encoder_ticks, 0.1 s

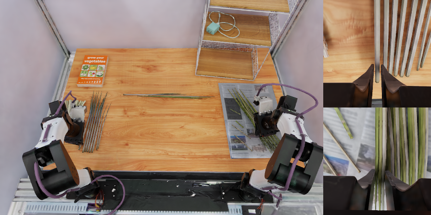R joints -25 80 44 -36 -17 -36, 248 -394 38, 40 12 -91, 25 -97 -2, 13. L joints 24 75 39 -41 7 27, 197 387 29, 26 -2 -97, -6 -100 0, 6. Camera -168 8 960, 50 2 -86, 2 -100 -2
1767,2961,2549,1638,1857,1634,13,2325,2903,2493,1581,2127,2356,6

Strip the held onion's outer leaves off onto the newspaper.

1758,2960,2536,1659,1843,1616,11,2322,2904,2482,1586,2119,2345,4
